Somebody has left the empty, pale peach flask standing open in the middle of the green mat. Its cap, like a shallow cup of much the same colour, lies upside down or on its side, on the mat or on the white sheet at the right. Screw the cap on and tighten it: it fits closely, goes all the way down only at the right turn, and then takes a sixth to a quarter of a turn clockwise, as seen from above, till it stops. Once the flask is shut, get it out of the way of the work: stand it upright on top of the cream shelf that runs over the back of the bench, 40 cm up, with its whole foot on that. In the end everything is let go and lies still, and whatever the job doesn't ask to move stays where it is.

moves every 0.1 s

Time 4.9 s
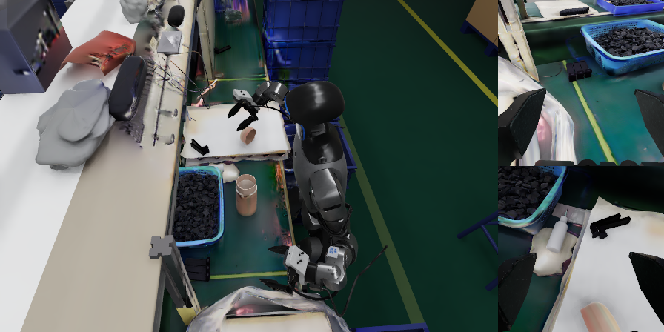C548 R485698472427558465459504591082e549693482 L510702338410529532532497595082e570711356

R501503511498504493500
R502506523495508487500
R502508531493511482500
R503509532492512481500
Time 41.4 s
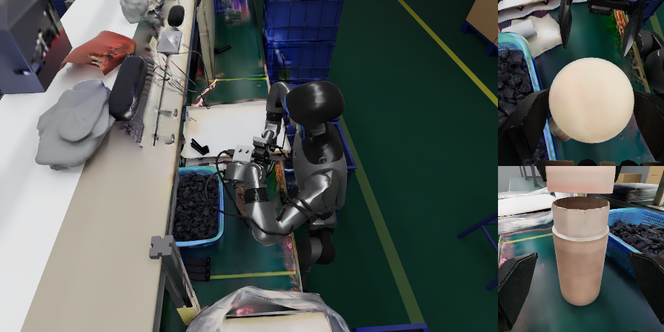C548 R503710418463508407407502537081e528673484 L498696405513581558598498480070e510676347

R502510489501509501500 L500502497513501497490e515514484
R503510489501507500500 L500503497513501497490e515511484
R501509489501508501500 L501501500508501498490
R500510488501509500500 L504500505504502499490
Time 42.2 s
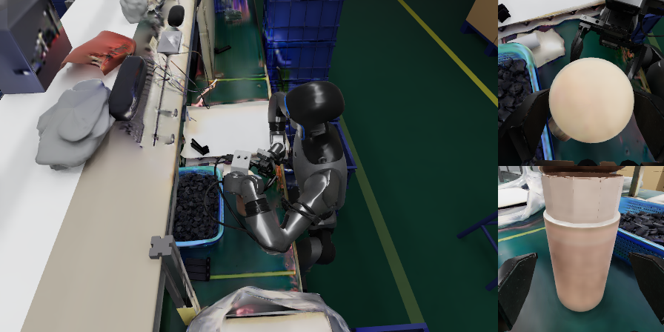C548 R502716412445510417417501556081e528683482 L498697406515573567598499480070e513680344

R498505491501507500500 L504501504
R497504491501506500500 L504502503498501499490
R498504491500506500500 L504502503497501499490
R498503492500506500500 L504502502496501499490
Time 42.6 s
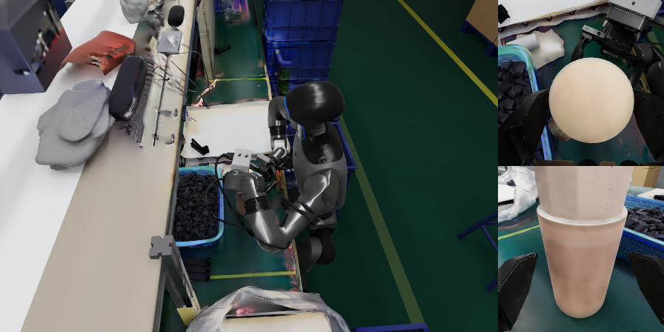C548 R501718409438511422422501562081e527687480 L498697407515574566598499479070e512680345

R500501494500504501500 L504502501
R499500495500503501500 L503503501496501500490
R499500494 L503504501494501501490
R499500493499502500500 L503505501493500501490
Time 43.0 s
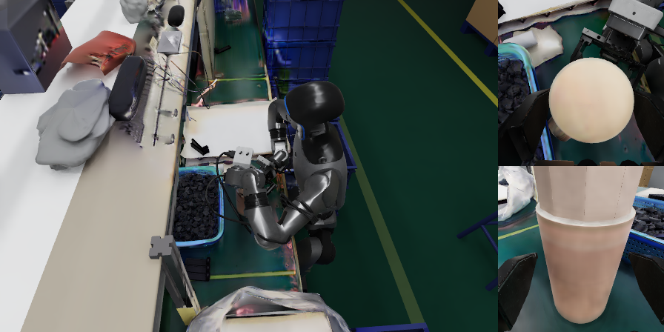C548 R500719408435511425424500565081e527689479 L499697407514577562598499479070e511678347

R498501494500503500500 L502505500493500501490
R498502495500503500500 L502505500493500501490
R499501496500503500500 L502504500494500501490
R499500496 L501505500494500501490
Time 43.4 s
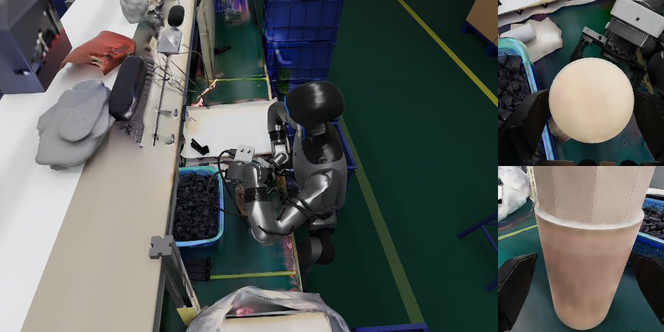C548 R499719406433512427426499568081e527691477 L499698408512582557598500479070e509676348

R498501496 L501505499494500501490
R498500495 L501505499494500501490
R498500495 L501505499494500501490
R497500495 L501506500494500501490
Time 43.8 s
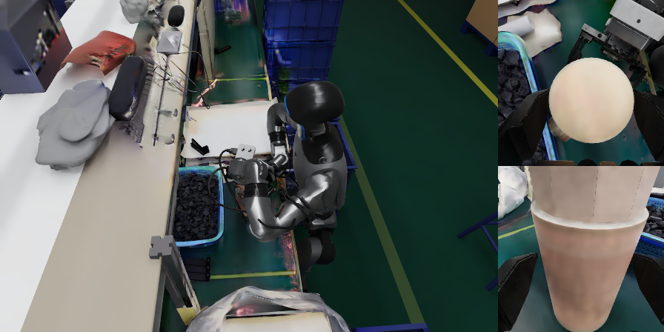C548 R498720405432512427427499568081e526692477 L499699408511585551598500479070e508674350

R498500495 L501505500495500500490
R498500496 L501505498
R498499496 L500505497
R497499496 L500505497
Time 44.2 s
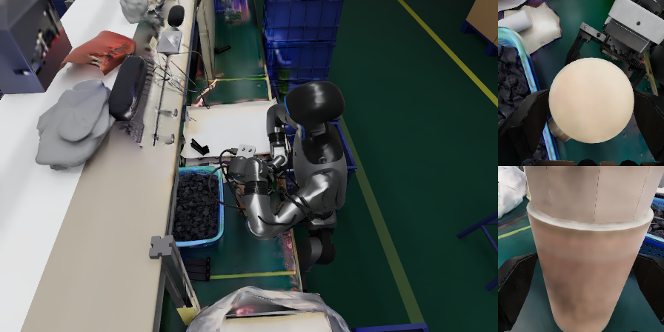C548 R497720405432512428427499569081e526692476 L499700407511587549598500479070e507673351

R498499496 L500504497e503496494
R499499497 L500503497e503496495
R500498498 L503503499
R500498498499499500460 L503502500
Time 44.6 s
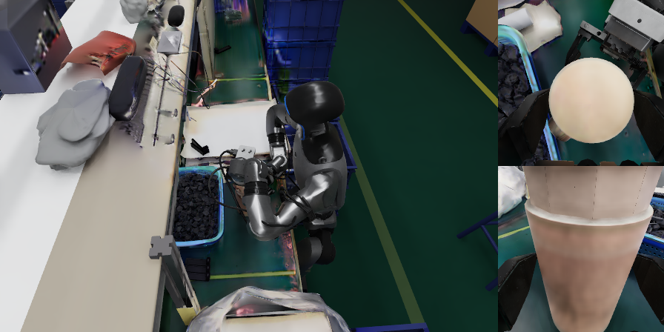C548 R497720404432512428427499569076e526692476 L498701407510587548598501479070e508672350

R500498498499499500460 L502502500
R500499498499500500460 L502502499
R500499498499500500460 L502502499
R500499499499500500460
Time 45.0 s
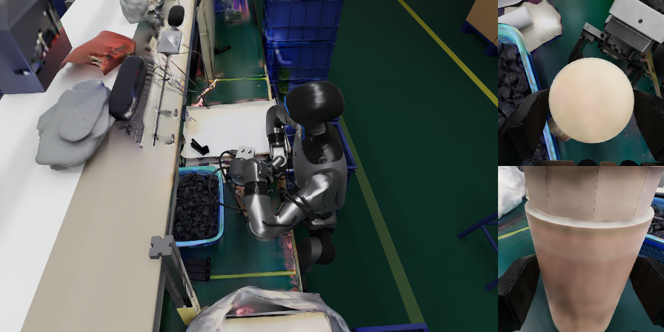C548 R497720404432512428427500569071e525692476 L498701407510587548598501479070e508672350

hold
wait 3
R500499500500499500490 L501502500
L501504500500502500490
R500499500500498500490 L500505500
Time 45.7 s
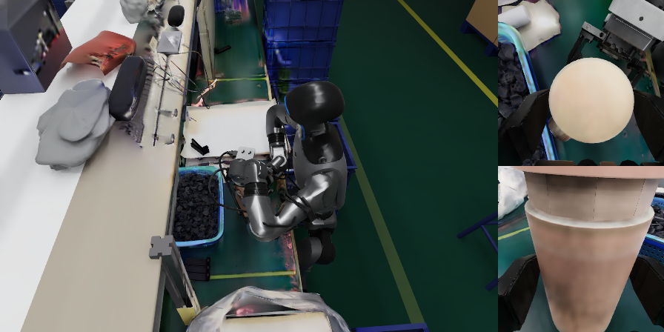C548 R497720404433512427426500568071e526692476 L499702407510587548598500479070e508673349

L500505500
R500499500500498500490 L500505501501502501490
L499504501
R499499500500498501490 L499503501500503501490
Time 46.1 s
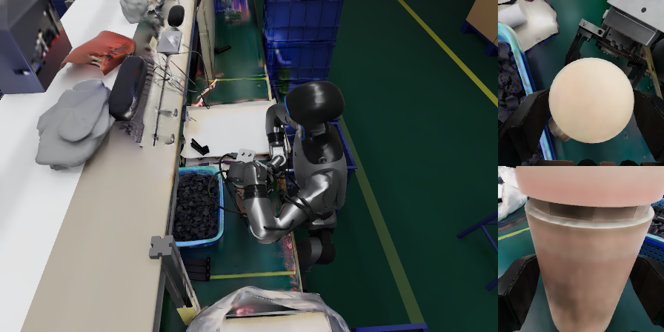C548 R497720404435512425425500566071e525692476 L499704406512587548597499478070e509674349

R499499500 L499503501500503501490
R499500500500498500490 L499504501
R500500500 L499504501
R500499499500498500490 L500504501500502501490
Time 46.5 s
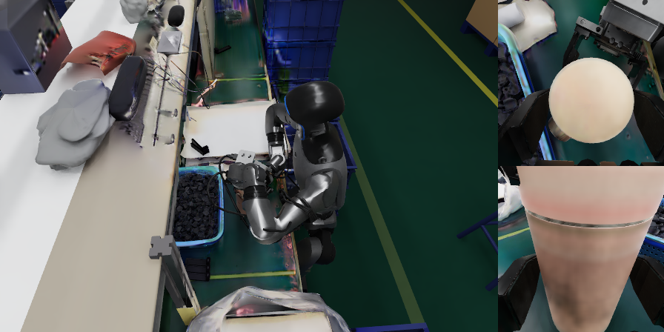C548 R497720404436512424424500565071e525691476 L499705407513587548597499476070e509675348

R500500500500498501490 L500504501
L500504501
R500500499500496501490 L500504500500504501490
R500500499500493500490 L500504500500506500490
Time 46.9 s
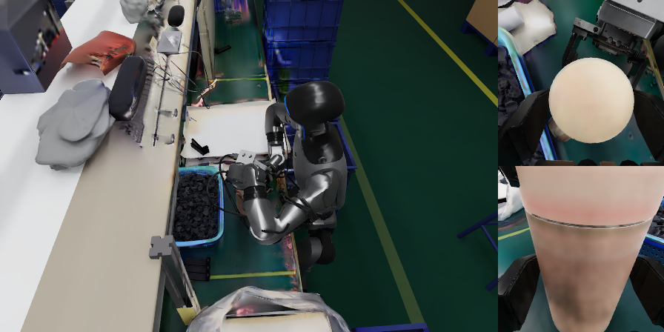C548 R497720404437512423423500563071e525691476 L499705407513587548596500473070e509675348

R500499499500487500490 L500503500499512500490
R501499499500482500490 L501503500499516500490
R502500498499479500490 L501504499499519500490
R503500498499478499490 L502504499499520500490
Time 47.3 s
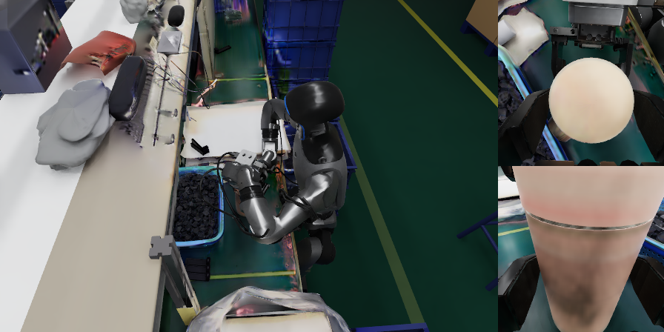C548 R497720404455512412411499546071e522686477 L499705407521586545590501456070e509674349

R504500498499477499490 L502503499499521500490
R504500499499477498490 L502503499499521500490
R504500500499478499490 L502503499499521500490e496492506
R503500500499478499490 L501503499499520500490e496490507
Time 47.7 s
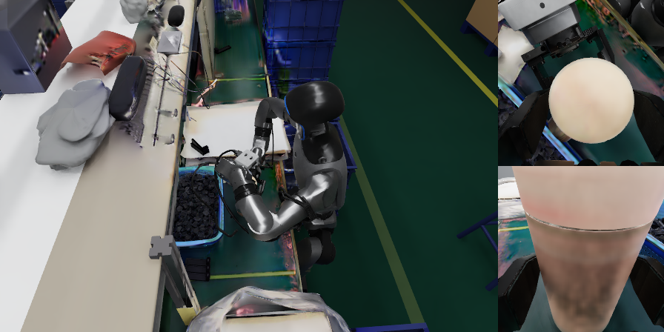C548 R498720403478512403403500523071e519684476 L499705406531587538577500437070e508673350

R502500500499478499490 L501503500500520500490
R502500500500478499490 L500503500500519499490
R501500501500479499490 L500502499500519500490
R501500500500478500490 L499502499500520501490e494492512
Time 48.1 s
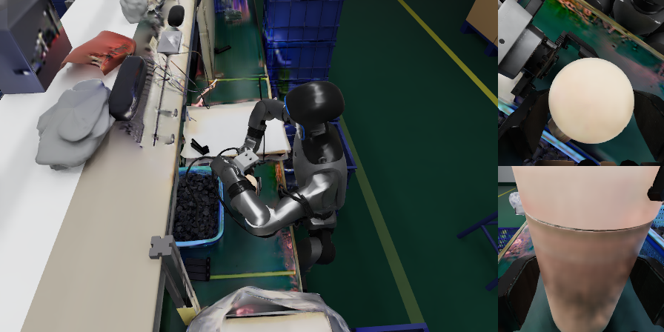C548 R499720403503512401400501497071e515683473 L500705406541586531561500421070e506671353

R500500500500485500490 L499502499500514502490e496492508
R500500500500493500490 L500502500500508501490
R502500501500496500490 L502502502501505501490
R502499501500497500490 L502502502500504501490
